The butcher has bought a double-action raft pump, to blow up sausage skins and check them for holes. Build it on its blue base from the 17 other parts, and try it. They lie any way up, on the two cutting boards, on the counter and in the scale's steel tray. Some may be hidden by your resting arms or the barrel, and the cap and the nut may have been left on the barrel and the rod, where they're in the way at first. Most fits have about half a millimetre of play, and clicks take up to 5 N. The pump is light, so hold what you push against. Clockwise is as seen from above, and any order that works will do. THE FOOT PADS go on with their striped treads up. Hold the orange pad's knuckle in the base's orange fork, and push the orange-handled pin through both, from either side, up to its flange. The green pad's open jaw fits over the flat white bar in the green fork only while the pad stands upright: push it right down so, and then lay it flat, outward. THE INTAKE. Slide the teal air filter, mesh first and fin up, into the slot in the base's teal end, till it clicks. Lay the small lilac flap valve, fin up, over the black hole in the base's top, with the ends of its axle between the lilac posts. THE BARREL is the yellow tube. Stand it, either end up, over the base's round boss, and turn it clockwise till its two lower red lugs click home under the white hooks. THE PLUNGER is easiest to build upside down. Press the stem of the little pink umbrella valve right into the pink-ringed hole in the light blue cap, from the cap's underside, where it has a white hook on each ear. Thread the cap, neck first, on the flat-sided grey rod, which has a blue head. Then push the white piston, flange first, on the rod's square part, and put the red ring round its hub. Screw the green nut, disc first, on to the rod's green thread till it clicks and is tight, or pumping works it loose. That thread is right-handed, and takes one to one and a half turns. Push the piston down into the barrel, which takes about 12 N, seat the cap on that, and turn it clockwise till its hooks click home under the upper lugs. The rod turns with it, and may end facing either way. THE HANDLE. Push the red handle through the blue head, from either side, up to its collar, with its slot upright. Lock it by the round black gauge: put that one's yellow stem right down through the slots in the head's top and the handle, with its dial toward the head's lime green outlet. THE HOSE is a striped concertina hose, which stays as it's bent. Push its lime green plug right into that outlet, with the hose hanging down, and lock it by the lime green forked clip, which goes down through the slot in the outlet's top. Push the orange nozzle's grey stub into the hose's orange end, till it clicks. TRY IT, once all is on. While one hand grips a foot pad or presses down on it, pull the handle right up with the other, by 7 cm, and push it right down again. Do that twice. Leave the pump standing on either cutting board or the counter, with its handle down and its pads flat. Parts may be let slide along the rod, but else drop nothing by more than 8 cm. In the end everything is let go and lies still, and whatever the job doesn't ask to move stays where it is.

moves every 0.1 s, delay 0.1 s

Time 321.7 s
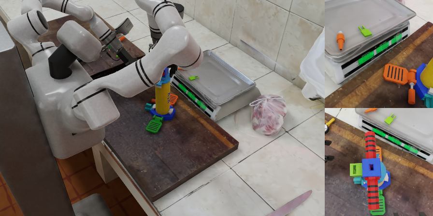C542 R506666485510597523590501457031e514600418 L481713544563574478484484403048e378631568

L484506521505484505500e496484498
L483507519505485505500
L482508520505485504500
L481511522505484503500
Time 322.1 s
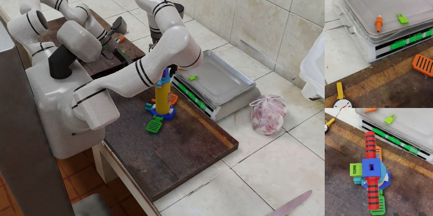C542 R506666485510597523590501457031e514600418 L475715553560580498511489401048e376626567

L482515522505486500500
L486516520504489497500
L488515516503491497500
L492510509502495498500
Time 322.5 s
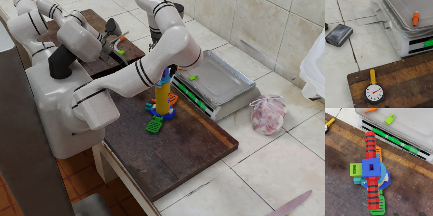C542 R506666485510597523590501457031e514600418 L469720564560578516529496404048e370635565

L495508506502498497500
L497507508502498496500
L496509508502498497500
L498507507502498498500
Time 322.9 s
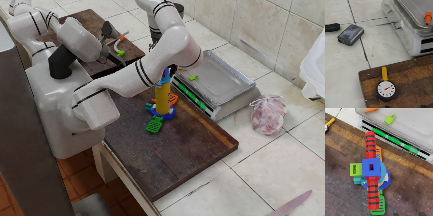C542 R506666485510597523590501457031e514600418 L467723568563575521533499406048e365642562

L498505505501499498500
L499504505501499498500
L498504506501499498500e492513491
L499504505501499498500e492514490
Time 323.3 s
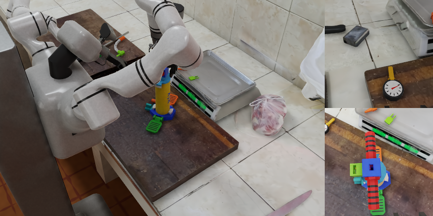C542 R506666485510597523590501457031e514600418 L467725570565572524534501406048e362646559

L497505503500498498500
L499503501
hold
hold
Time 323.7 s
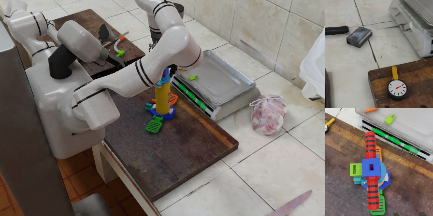C542 R506666485510597523590501457031e514600418 L466726572566571525535500406048e360650557

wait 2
L511504505
L521507509
L518505505
L516505503
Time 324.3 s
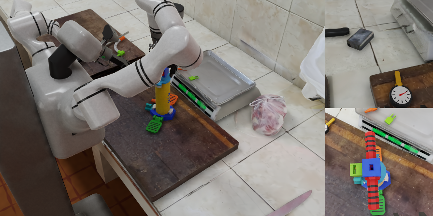C542 R506666485510597523590501457031e514600418 L471727574566571526535501406048e364652558

L514508504
L515507504
L509504501
L507504500
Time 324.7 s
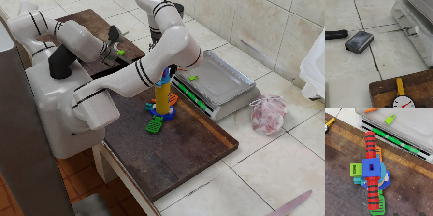C542 R506666485510597523590501457031e514600418 L476730576566571526535501406048e369654560

L506507500
L506507500
L506506500
L506505501
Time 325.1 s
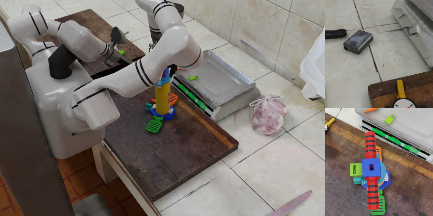C542 R506666485510597523590501457031e514600418 L478732577566571525535501407048e371656560

L505505500
L505505500
L504503500
L502501499500501500478
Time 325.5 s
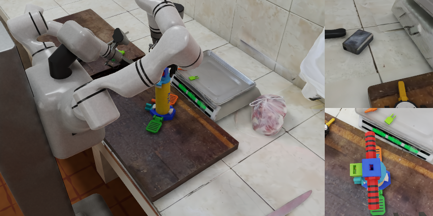C542 R506666485510597523590501457031e514600418 L480734577566571525535501407048e373657560

L501501498500501500478
L499501499500500500485
L499501500500500501488
L499501499499500501488
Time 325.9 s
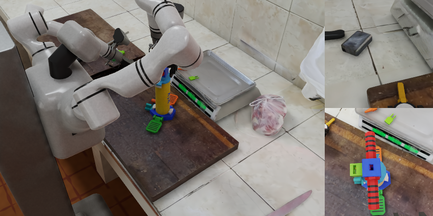C542 R506666485510597523590501457031e514600418 L481734577567570525535501406039e373658560

L499501499499500500488e499503498
Le498504497
hold
hold
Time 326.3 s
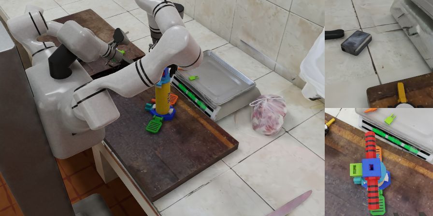C542 R506666485510597523590501457031e514600418 L480734577567570525535500406039e373658560

hold
L500483499
L501464498501501501490
L505446495503504500490
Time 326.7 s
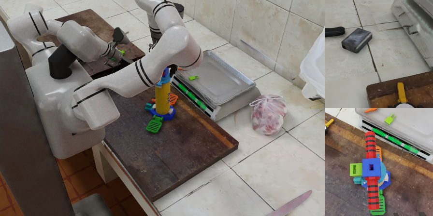C542 R506666485510597523590501457031e514600418 L479731576565572524535499406039e373654561

L507440492503507501490
L506439490504508502490
L507437492505508501490e504452507
L507438489505508501490e502454502
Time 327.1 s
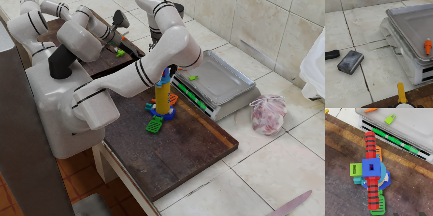C542 R506666485510597523590501457031e514600418 L481712573565573521529501404039e375638566

L505441489504507501490
L506440489504508501490
L506439490504508501490
L507438489505508500490
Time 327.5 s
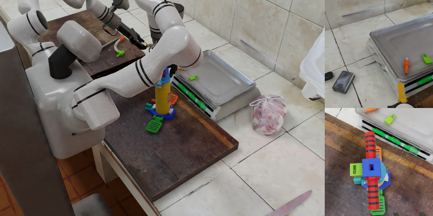C542 R506666485510597523590501457031e514600418 L483686566566574516517506402039e376618566

L507439488505508500490e503473492
L509444482505511501490e509484496
L510449476505514502490
L508468483519527503490
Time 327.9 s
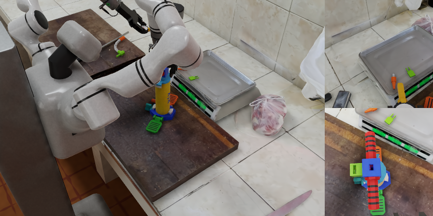C542 R506666485510597523590501457031e514600418 L485667561566574512505512401039e377607563

L505485494532538503490
L500499499535539505490
L501499499535539505490
L502499499535540505490e508514507
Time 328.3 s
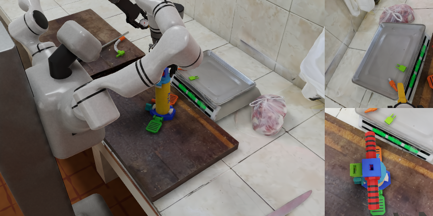C542 R506666485510597523590501457031e514600418 L486659557566575509452551429039e381608564

L503497498535541504490e508515507
L502499498535540504490
L501500499535539505490
L501499499535540505490
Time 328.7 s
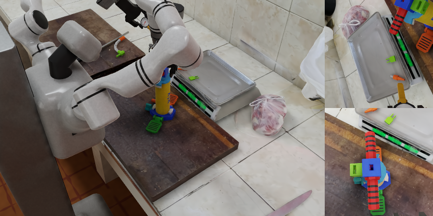C542 R506666485510597523590501457031e514600418 L486659557566575509425566502039e383612566

L502497498535541504490
L502497500535540504490
L501499500535539505490e507511504
L506491486522529502490e515507504
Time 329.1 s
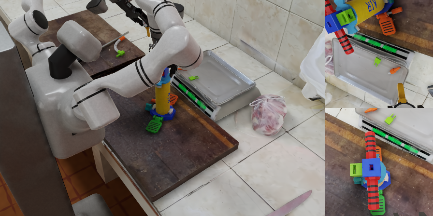C542 R506666485510597523590501457031e514600418 L486659558566575509445539574039e385614567

L511484472509520501490
L510485477503512500490
L510492477504513499490
L511497471506517500490
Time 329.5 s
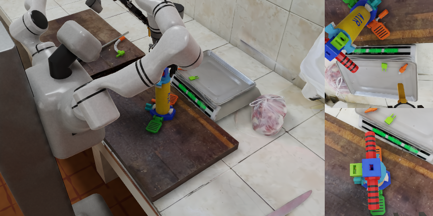C542 R506666485510597523590501457031e514600418 L489655550566575503467526591039e391614568

L512498464506519499490
L513497463505519498490
L512500463506520498490
L513500463506520498490
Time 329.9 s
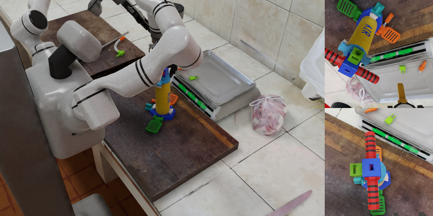C542 R506666485510597523590501457031e514600418 L493655537566575493491517598039e398616568

L513501463505519497490
L513502464505519496490
L508502478503512497490e516511500
L507503480503510497490e514512500
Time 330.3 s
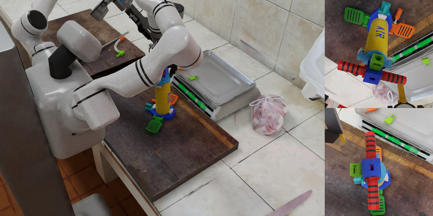C542 R506666485510597523590501457031e514600418 L497657524565574482516510598039e406618568

L508504479504511496490
L507505478503511497490
L505502485502508498490
L504501487502506498490
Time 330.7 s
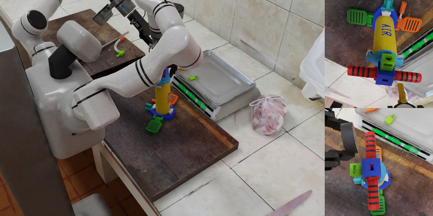C542 R506666485510597523590501457031e514600418 L499659518564573477528505596039e410622568

L505501489502506497490
L504501489501506497490
L503501491501504498490
L503502492501504498490
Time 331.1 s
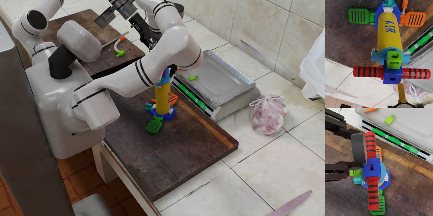C542 R506666485510597523590501457031e514600418 L501660514564572473536503593039e413624567

L503501492501505498490
L503501492501504498490
L503500494501503498490
L502499496
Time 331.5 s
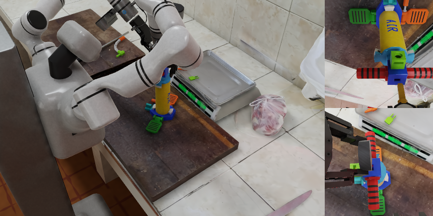C542 R506666485510597523590501457031e514600418 L501661511564572471540501591039e414625567

L501498497
L501498498
L501498499
L501498499
L501498499
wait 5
L500503500499499501490
L500505500499498502490
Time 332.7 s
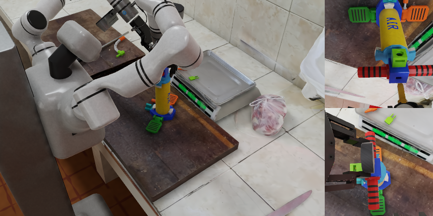C542 R506666485510597523590501457031e514600418 L502661510564571471542500591039e414625567

L500507500
L500506500
L499506500
L499506500
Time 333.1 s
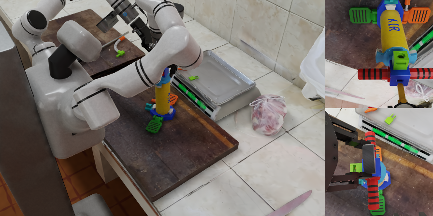C542 R506666485510597523590501457031e514600418 L502662510564571471540501591039e415626567

L500507500
L500507500
L499507500
L499506500
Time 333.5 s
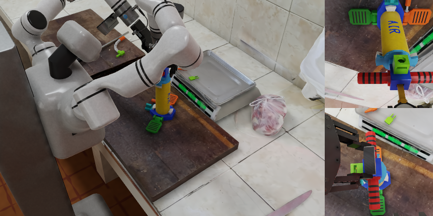C542 R506666485510597523590501457031e514600418 L502664510564571471540501591039e414627567

L499508500
L500510500
L499511500
L499510500
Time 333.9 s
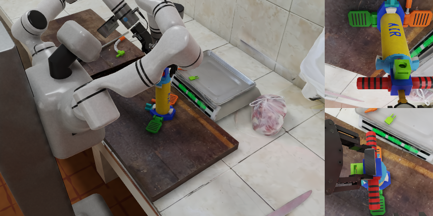C542 R506666485510597523590501457031e514600418 L502667510564571471540501591039e414629567

L499507500
L500507500
L500508500
L499507500
